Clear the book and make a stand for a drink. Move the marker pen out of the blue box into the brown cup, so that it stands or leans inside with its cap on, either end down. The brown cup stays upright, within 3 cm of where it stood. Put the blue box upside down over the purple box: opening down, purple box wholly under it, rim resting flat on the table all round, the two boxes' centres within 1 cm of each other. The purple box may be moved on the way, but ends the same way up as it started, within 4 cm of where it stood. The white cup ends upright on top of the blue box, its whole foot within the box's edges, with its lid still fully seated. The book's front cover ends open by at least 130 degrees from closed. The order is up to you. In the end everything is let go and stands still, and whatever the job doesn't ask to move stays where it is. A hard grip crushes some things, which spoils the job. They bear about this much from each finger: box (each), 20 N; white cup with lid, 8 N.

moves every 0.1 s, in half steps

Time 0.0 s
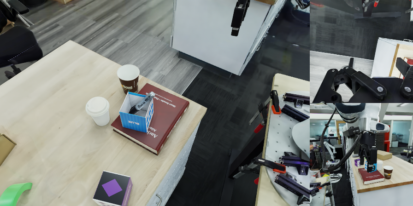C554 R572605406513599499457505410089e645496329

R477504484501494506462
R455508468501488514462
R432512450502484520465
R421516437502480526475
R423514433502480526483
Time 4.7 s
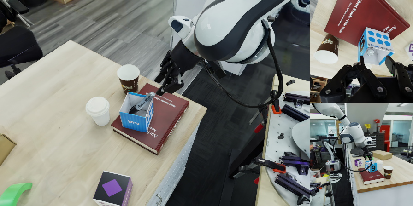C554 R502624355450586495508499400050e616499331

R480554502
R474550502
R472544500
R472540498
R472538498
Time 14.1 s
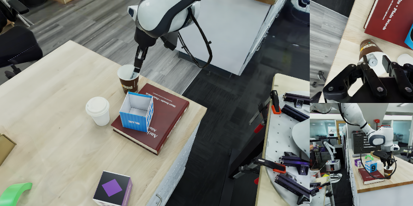C554 R484637393476597495484491402037e587515343

R510448501
R514440473501502492500
R521444444501504484500
R524458428502508478500
R521478413504510474500
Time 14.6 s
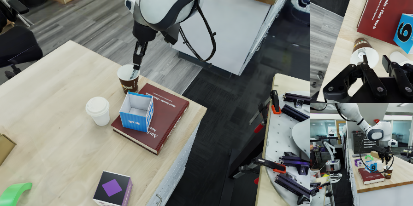C554 R484628386479598495484492402037e591511340

R522492410504512472500
R519502413506514472500
R519510423506514474500
R519514437506512476500
R518514453506512480500
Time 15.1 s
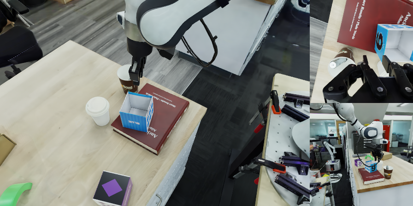C554 R485629369490599496479494402037e592510334

R517512467507510483500
R514510481507510485500
R513512489507508487500
R511512493507508489500
R510514495507506489500
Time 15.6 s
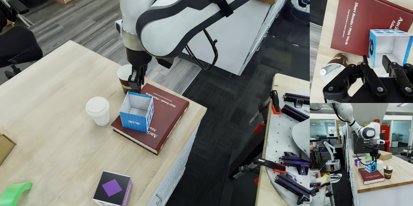C554 R487630361495600497477496403037e592510332

R508514495507506489500
R506514495507506491500
R506516495507506491500
R504516498507506491500
R504514504507506491500
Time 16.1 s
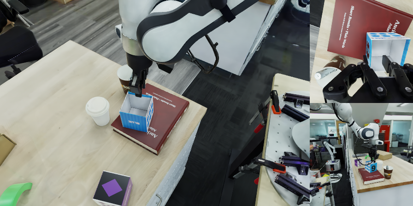C554 R488632358497600497476496403037e592510331

R501510508507506493500
R501508510507506493500
R501508510507506493500
R501508510507506493500
R499506510507504493500
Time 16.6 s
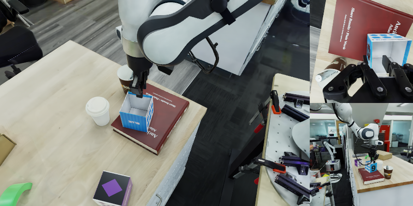C554 R489633359499600498475498403037e591510331

R495504508504504494500
R494502505
R494500503
R496500504
hold
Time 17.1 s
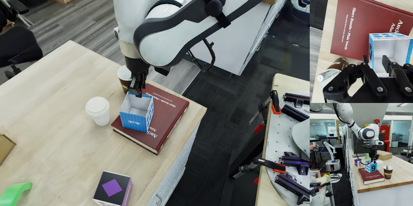C554 R488633360501600500473500404037e589511331

hold
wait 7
R500526498
R500552498
R500572498
R496584498
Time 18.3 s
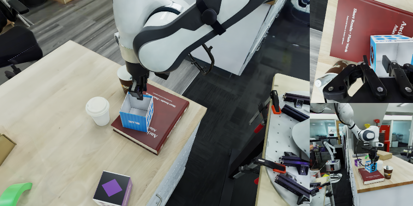C554 R489639360503600501473502404037e587513330

R492566497499498506468
R490542497497500508468
R490518497495500508471
R492504497495500508481
R504500518495500508490
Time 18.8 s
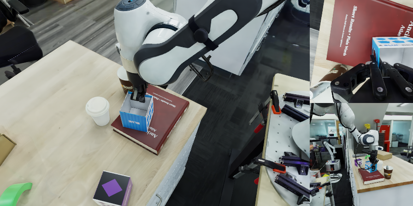C554 R489645360504600502474503404006e584516330

R517500540495500508500
R533500559496498506500
R544498570496498506500
R548496572496498506500
R550492570496498506496
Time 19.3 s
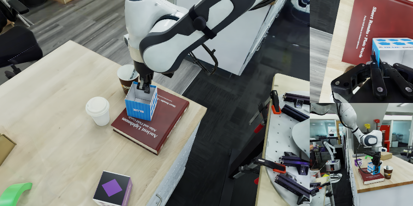C554 R494646373502600501473502404005e585515334

R547490560500498504514
R542490552504498502500
R526482522518496500500
R514476497535496495496
R504468472545496492488
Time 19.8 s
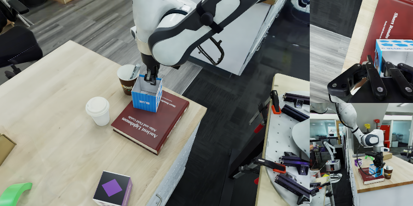C554 R499644382505599512474513404015e587514334

R498462456549498492486
R496462450551500490494
R502466452551502488500
R504478458553504486500
R501482462554504484500
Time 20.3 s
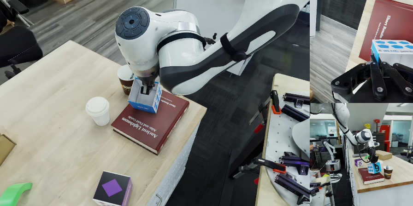C554 R498637371512590542478544413005e588513322

R491482465555502487500
R481480464557502487496
R477484462557502487514
R473486458559502487500
R470492453559502487526
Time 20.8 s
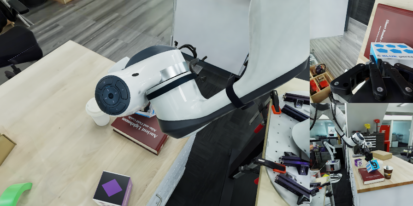C554 R497634362519573566482569430008e585518310

R468494451559500487520
R463500443553500490512
R459504434545500492500
R460518428533500495500
R460528424520500498500
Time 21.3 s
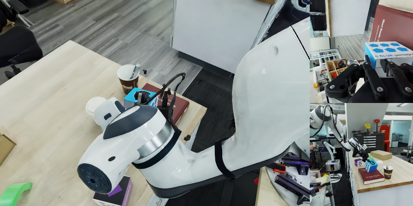C554 R494634350523549584488587452029e578532296

R471526445512502499500
R476512450506504501500
R482500450
R484492448
R488492449
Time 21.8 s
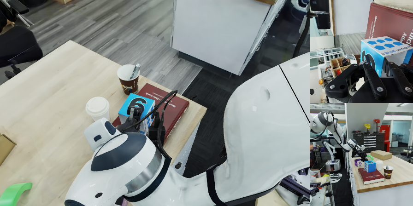C554 R488635339522545587488589457029e575541291

R493498461
R497500468
R498500474
R500500474
R500498474
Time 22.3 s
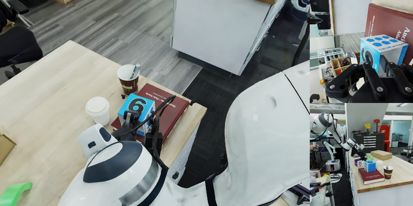C554 R487634335522545587487589457029e575542290

R500498472
R500498472
R500500474
R502502480496502496500
R503506486497502494500
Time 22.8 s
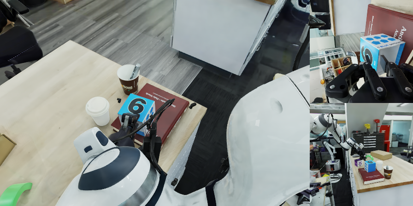C554 R486632332522545587486589457029e575543289

R505508488497502494500
R507508491499502494500
R507508491499502494500
R507508491499502494500
R503506492
